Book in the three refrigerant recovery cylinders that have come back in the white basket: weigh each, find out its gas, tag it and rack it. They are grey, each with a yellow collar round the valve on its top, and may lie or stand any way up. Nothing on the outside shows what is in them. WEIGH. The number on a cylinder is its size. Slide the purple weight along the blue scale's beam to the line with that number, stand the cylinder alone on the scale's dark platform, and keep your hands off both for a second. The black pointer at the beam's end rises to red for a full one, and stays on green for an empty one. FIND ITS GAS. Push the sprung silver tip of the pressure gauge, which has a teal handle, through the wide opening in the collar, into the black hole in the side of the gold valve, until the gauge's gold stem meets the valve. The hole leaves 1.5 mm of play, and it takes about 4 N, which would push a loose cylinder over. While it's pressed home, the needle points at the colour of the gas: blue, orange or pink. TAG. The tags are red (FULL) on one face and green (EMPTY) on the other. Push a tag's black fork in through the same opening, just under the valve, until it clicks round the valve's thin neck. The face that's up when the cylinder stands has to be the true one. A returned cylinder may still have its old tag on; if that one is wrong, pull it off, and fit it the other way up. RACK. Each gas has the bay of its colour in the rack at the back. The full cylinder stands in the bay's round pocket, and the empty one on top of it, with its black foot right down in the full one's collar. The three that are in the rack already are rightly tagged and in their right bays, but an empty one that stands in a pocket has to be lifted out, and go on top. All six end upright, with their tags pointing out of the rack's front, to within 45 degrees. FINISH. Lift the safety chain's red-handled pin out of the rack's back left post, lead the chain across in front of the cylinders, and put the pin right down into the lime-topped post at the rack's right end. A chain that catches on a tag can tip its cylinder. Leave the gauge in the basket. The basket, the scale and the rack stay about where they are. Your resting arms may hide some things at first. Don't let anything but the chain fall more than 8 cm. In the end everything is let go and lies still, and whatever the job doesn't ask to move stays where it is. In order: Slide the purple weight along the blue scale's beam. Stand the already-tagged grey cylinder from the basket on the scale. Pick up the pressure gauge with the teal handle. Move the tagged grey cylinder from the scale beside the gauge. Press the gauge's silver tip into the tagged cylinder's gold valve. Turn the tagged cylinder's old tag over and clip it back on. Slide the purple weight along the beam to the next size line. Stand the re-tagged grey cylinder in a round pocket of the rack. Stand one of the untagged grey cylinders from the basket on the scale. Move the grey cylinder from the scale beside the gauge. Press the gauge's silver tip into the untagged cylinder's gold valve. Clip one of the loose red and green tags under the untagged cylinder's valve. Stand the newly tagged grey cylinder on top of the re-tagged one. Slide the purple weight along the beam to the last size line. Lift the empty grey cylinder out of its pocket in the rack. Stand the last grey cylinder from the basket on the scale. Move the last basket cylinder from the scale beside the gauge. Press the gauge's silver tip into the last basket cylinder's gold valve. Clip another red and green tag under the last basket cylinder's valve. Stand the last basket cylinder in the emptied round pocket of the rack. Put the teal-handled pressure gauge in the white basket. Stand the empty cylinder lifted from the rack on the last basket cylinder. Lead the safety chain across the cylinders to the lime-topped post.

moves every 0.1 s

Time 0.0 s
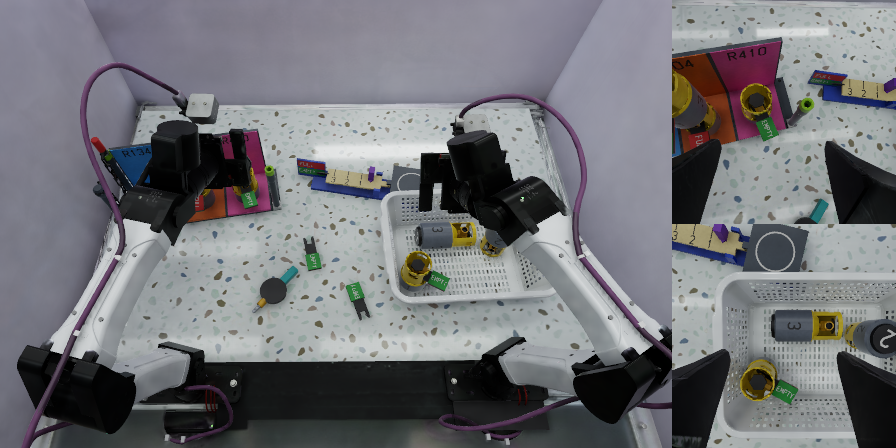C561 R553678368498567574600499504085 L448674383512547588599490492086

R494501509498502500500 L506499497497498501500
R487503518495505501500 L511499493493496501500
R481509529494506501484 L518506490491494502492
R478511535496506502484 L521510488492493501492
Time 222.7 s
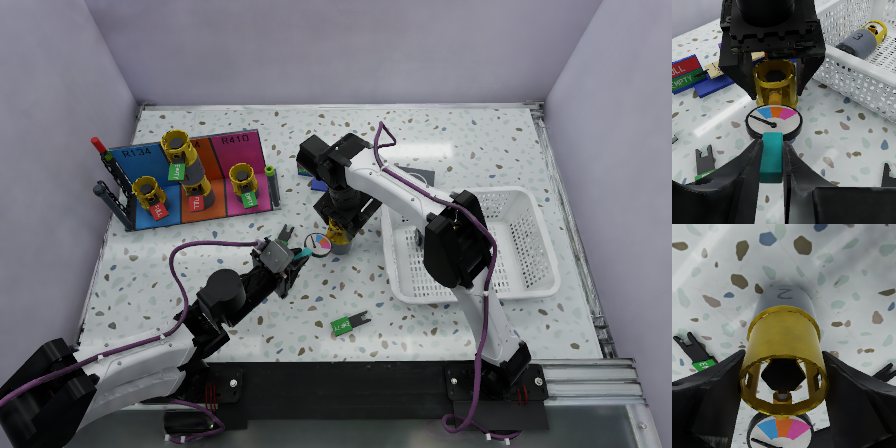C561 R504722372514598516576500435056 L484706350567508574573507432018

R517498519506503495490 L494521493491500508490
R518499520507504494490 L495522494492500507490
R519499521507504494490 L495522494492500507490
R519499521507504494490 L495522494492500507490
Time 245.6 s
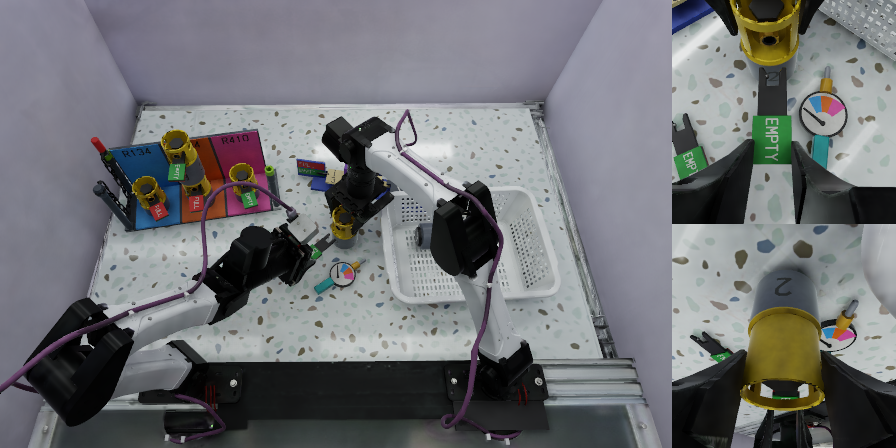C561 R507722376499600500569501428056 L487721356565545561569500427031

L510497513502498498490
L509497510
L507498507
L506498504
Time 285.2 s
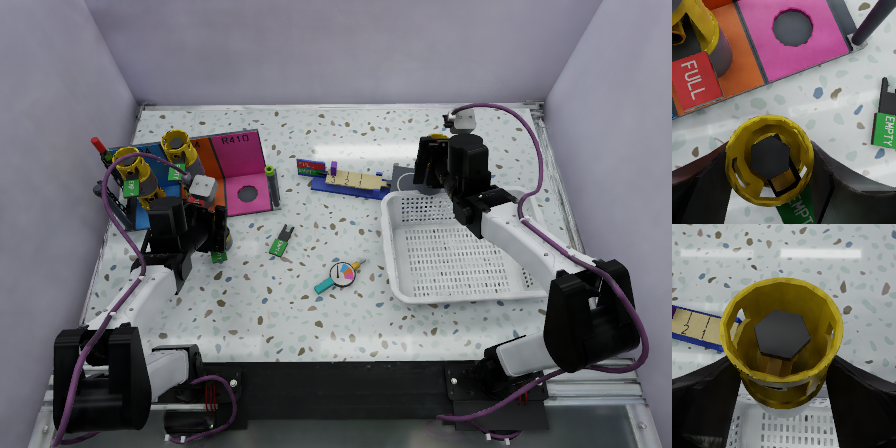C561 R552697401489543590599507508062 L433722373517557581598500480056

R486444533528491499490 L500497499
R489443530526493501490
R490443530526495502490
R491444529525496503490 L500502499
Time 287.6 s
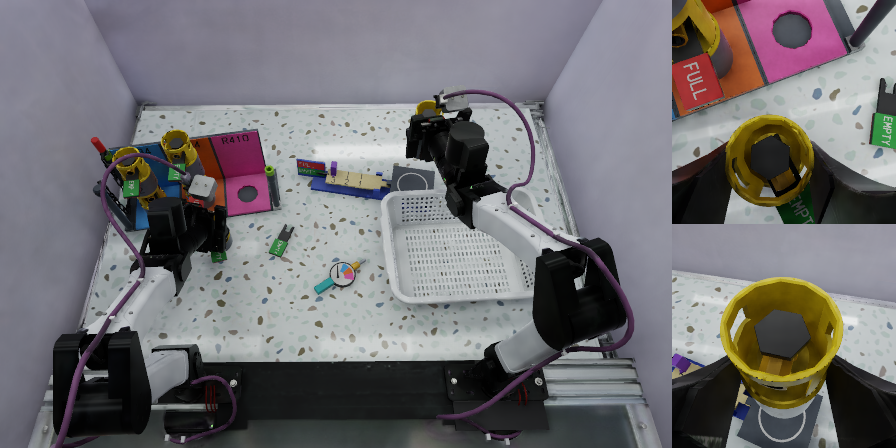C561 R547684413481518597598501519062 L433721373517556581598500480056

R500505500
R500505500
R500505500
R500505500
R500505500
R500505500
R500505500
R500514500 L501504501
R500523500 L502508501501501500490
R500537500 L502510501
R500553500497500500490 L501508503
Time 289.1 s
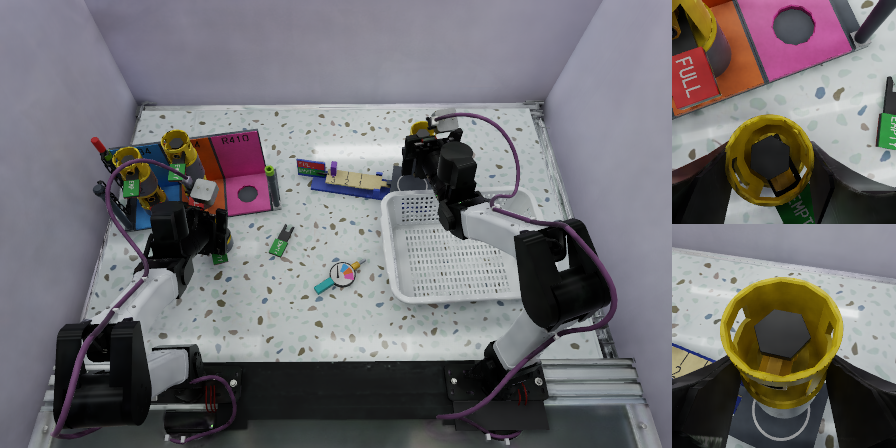C561 R547701414481520596598500519062 L433724374517555582598500480056

R500528497 L501503500
R500527496 L501503499
R501527495 L501503499500500500521
R501529494 L501503499500500500521
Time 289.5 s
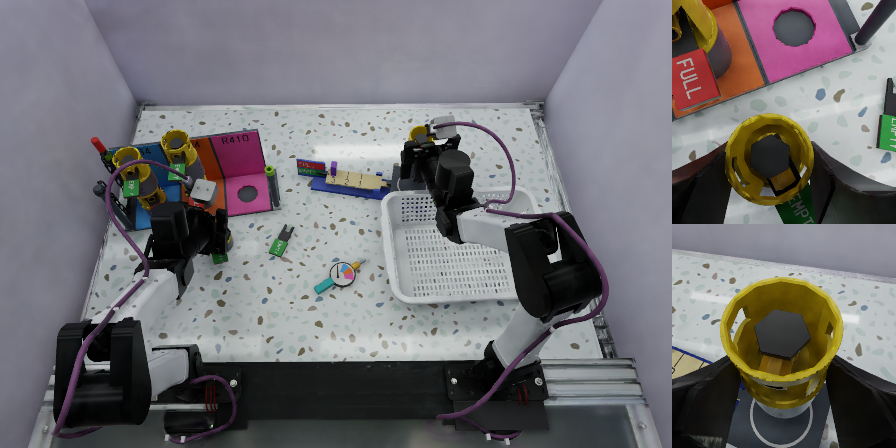C561 R546705414481517597598500519062 L433725374516555582598500480065

R501528493497500501490 L501503499499500500518
R501527493497500501490
R501525493497500501490 L501498500
R501524493497500501490 L501498500
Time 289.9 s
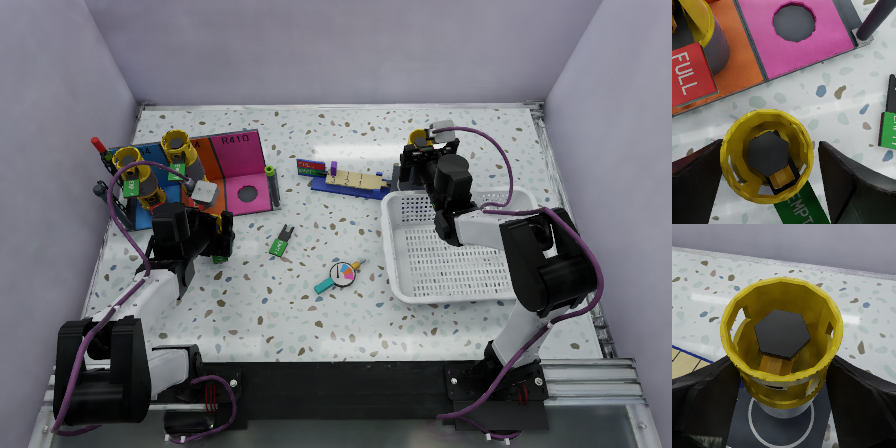C561 R546707414481516597598501519062 L433726373516555582598500480076

R501525492496500500490 L498487494
R501525492496500500490 L496476489
R501525492496500500490 L495466483
R501525491495500500490 L495458482
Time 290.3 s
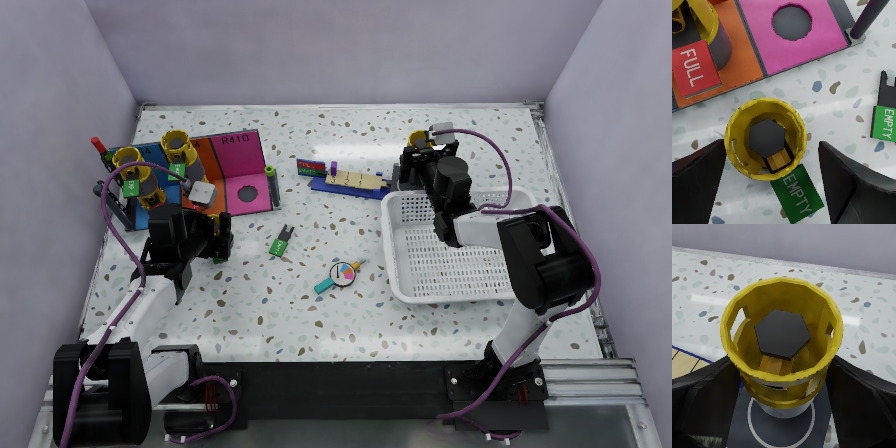C561 R546708414481516597598501519062 L433720370516554583598501481076

R501524491495500500490 L502458484501506499500
R501523491495500500490 L508463485500512498500
R501522492496500500490 L524476482499518498500
R501522491495500500490 L536485479499521498500
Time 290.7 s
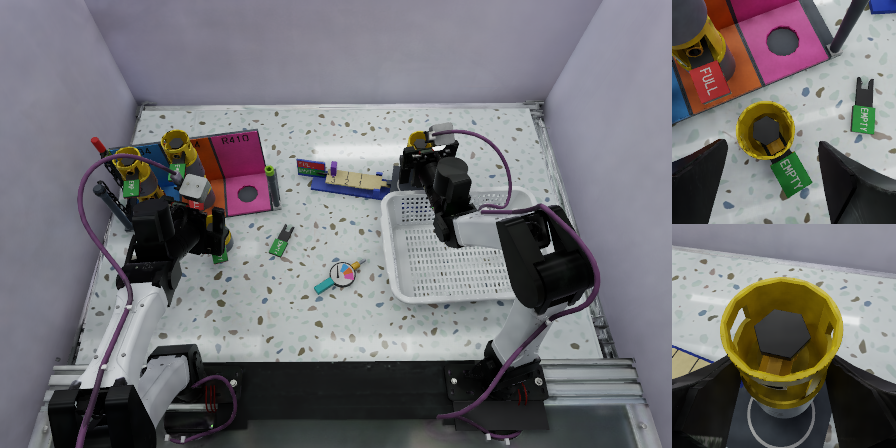C561 R546709414481516597598501519062 L435710367522551583597500474076

R501522492495500500490 L540490479500520498500
R501521492495500500524 L544495478502519498493
R500514495497500500524 L544501478502517498493
R499506498499500501522 L545509476501516498495
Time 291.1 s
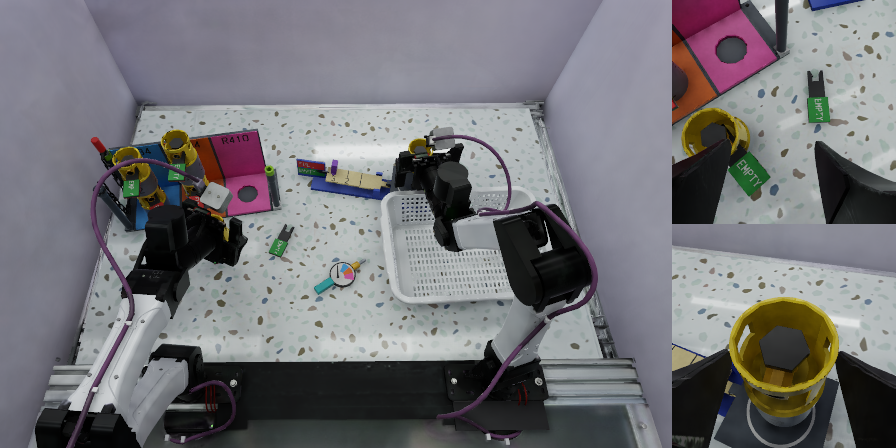C561 R547709414481513597598501519083 L448708362539549578590500456069

R500515495494500499500 L543514477501514497494
R501523493491500498500 L539513481502510497494
R501525493490500498500 L537511484503508497495
R502524493490500497500 L538509486504507497493
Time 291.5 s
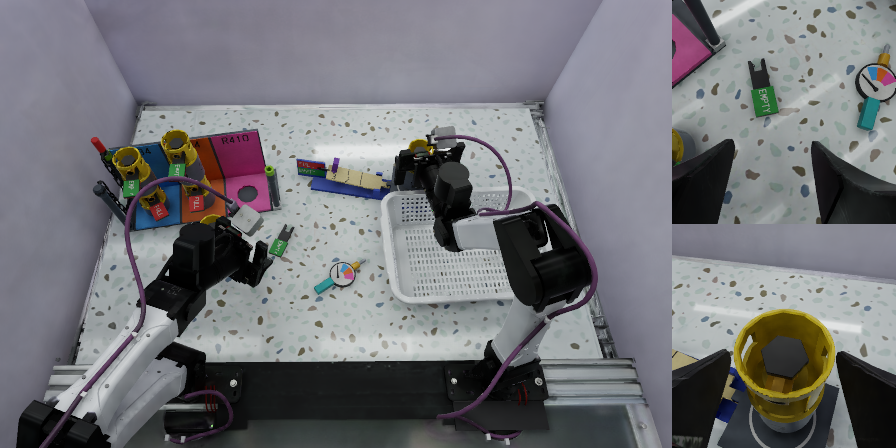C561 R547708414481512598598502519084 L462715354551549570581498442063

R501523494491500497500 L537508488505507496494
R501518495493500498500 L535508490505506496495
R502502486495500498500 L532509492505505496494
R503487478497500499500 L530508494505505496494
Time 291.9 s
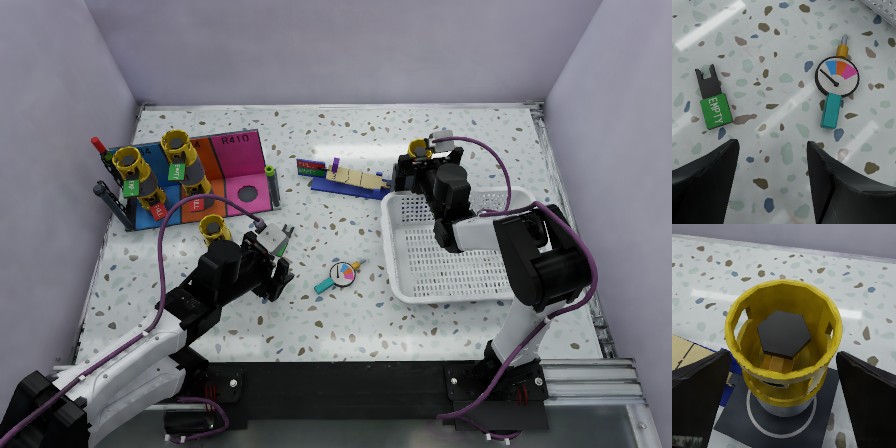C561 R547714411482520596598502519084 L474720348560547565574498433055

R504471470 L530506495505505496495
R502464478 L520500499505502496500
R499471483500498499500 L522500498505503495494
R499487486494498498500 L525502496505505495494
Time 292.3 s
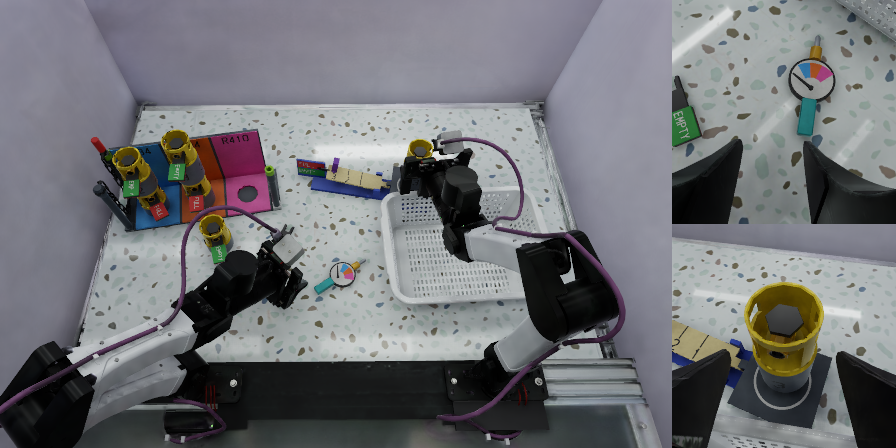C561 R549705404481520596598502519084 L482722345565545562569499428049

R499499483487497496500 L527507494505508495491
R498494482485496495500 L526508494504509496495
R498484484486495496500 L520502498505508495500
R498477488487495497500 L518496500507507494500
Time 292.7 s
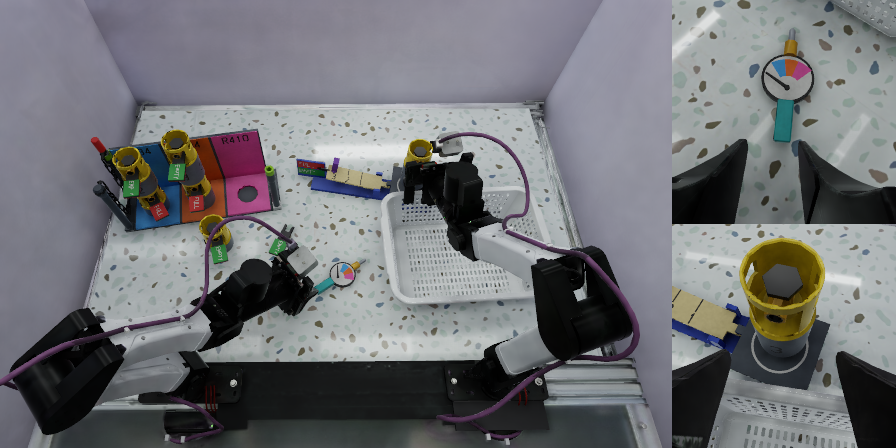C561 R550708399482536591598500520084 L488728343569544557564499423043

R498476490486495497500 L514494500506508494500
R498479490484494496500 L512496498506509495500
R499480493483494495500 L509496499505508496500
R501480495482494495500 L506497500505508497500
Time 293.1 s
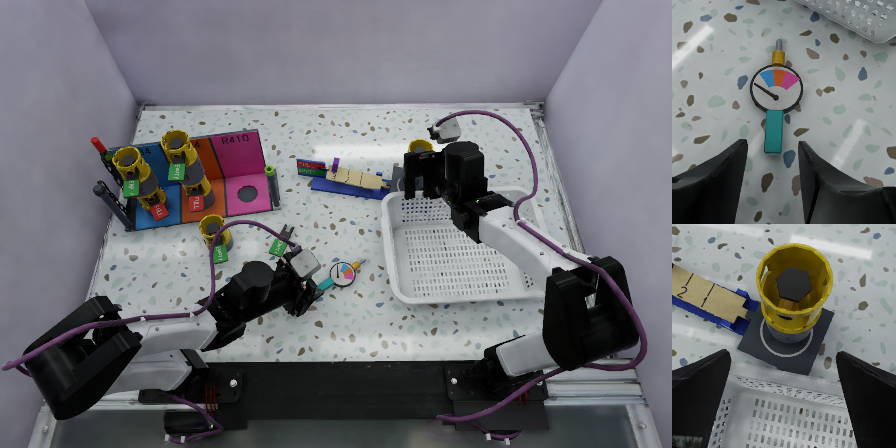C561 R549702397480550584597500523084 L491729342574540554560498420043

R503482500481494495500 L503497501504506498500
R503487504480494494500 L503497500503505498500
R502497502483494495500 L501497501503503499500
R502501501485494495500 L501498500502503499500
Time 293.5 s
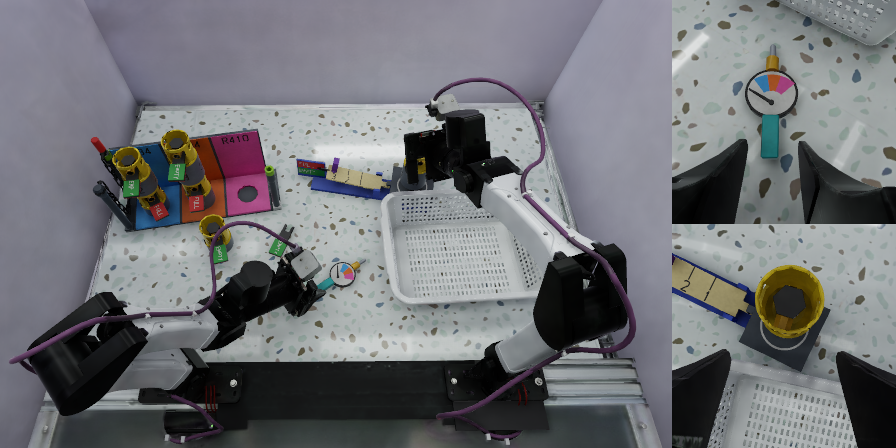C561 R549698400480562576597501525084 L492728342576538553557499418043

R502499500487494496500
R501493506490495496500
R501489508493495497500
R501490507494495498500
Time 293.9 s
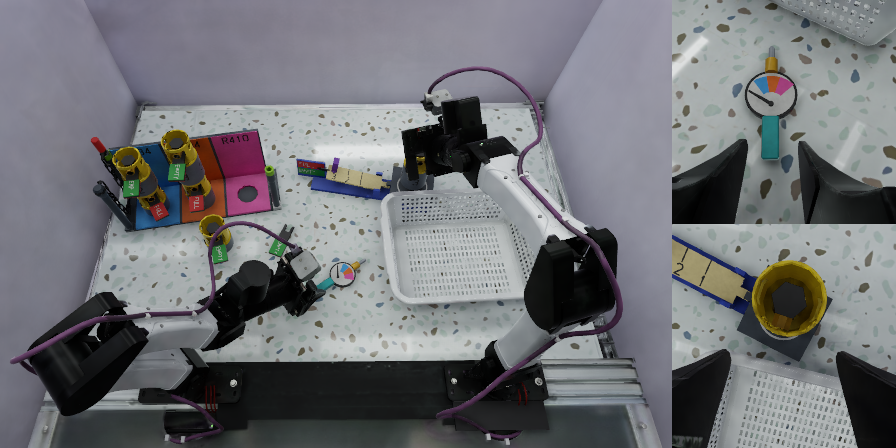C561 R549699400480572566596500528084 L492728342577537552556499417043

R501492507493496498500
R501491509494496498500
R500492507496496499500
R501492503498496499500
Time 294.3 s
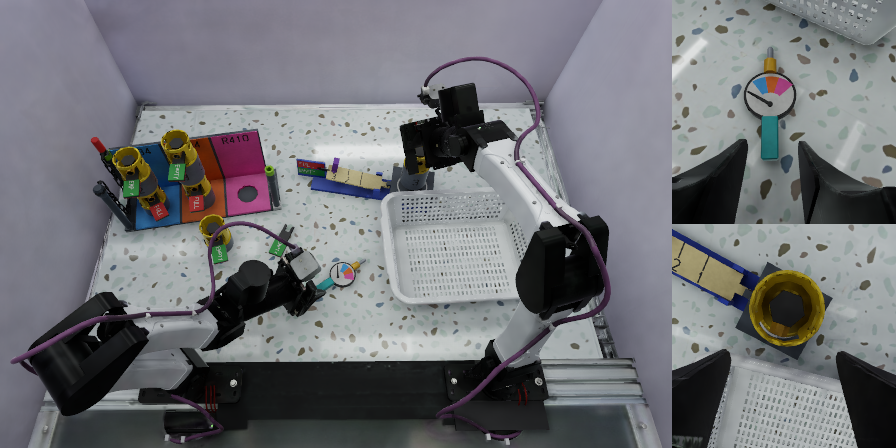C561 R549699402481577560596501529084 L492728342578537551555500417043

R501492501500497500500
R501489504501497500500
R500488506503497501500
R500488507503497501500
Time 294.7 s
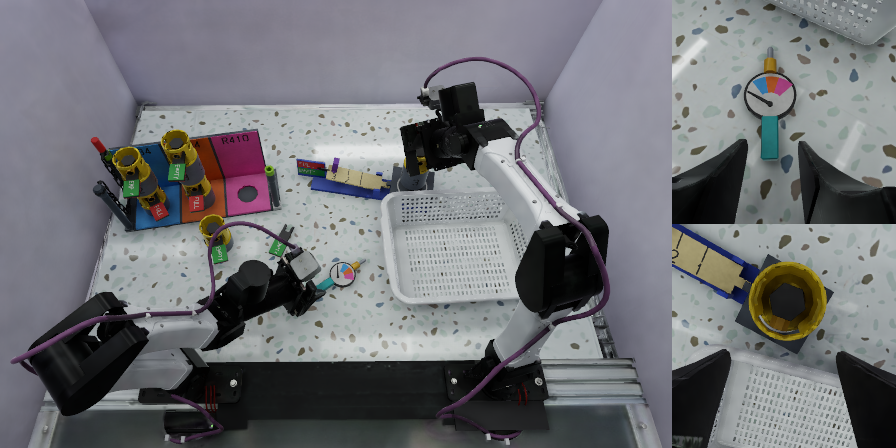C561 R550699401480578559595501531084 L492728342578537551555500417043

R500490506503498501500
R499493504
R499497502
hold
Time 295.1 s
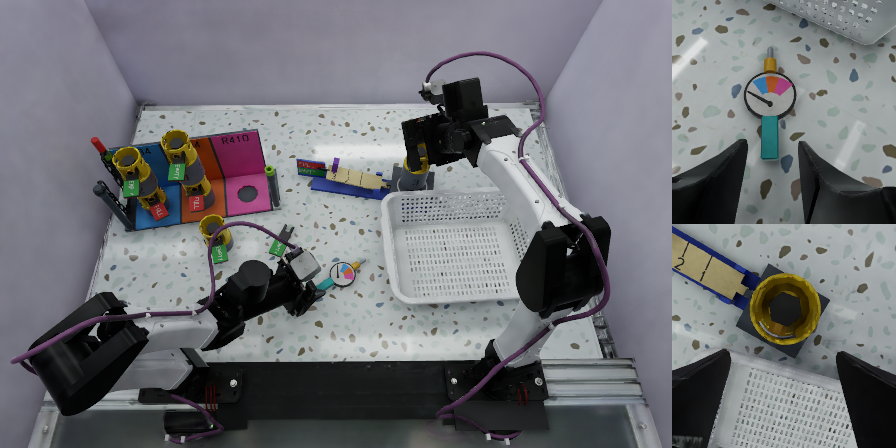C561 R550697403479577560595501532084 L492728342578537551555500417043

hold
hold
R499507507500499499500 L500505502
R497512514500498500500 L501510503
R495518520500497500500 L502515504
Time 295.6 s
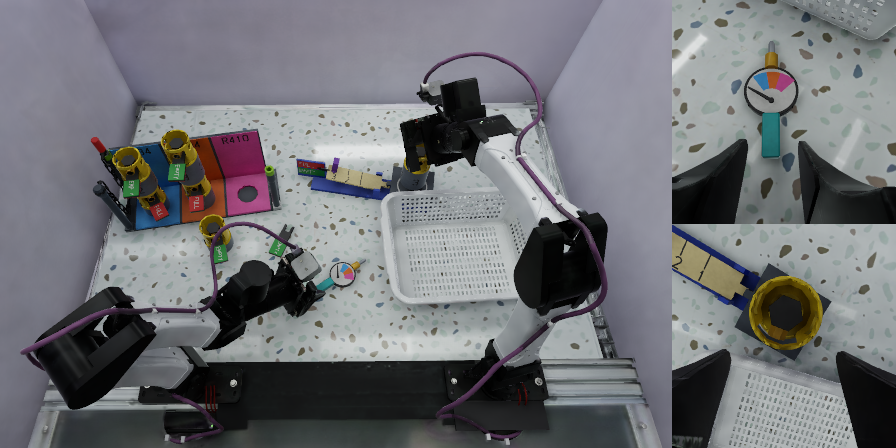C561 R549699404479578559594501533084 L491731342577539551556499417043

R494520524 L505514505
R494515524 L507508506503500498500
R494510523504499501500 L509502508504500497500
R495504520505500501494 L508498508505500496500
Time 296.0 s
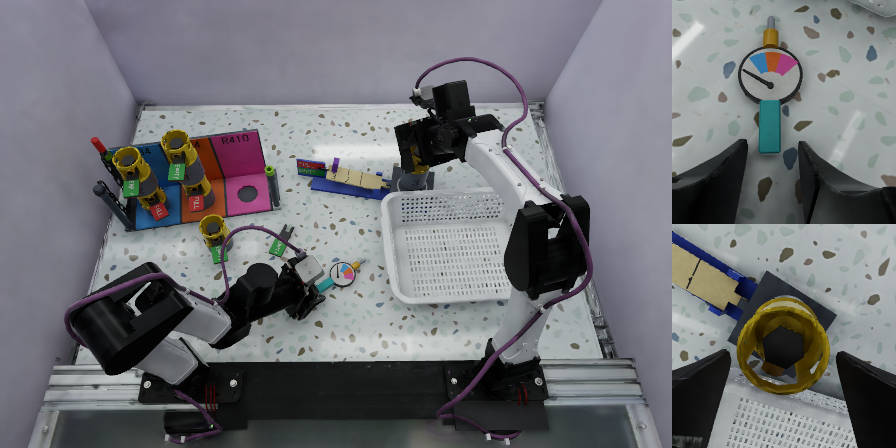C561 R548707409478580556594501535084 L492737343576542550556498417043

R495500517505500501494 L508497508505500496500
R497497512505500501488 L507497507504500496500
R497495510504500501492 L506498506504500497500
R498494508504500501488 L506497505503500497500
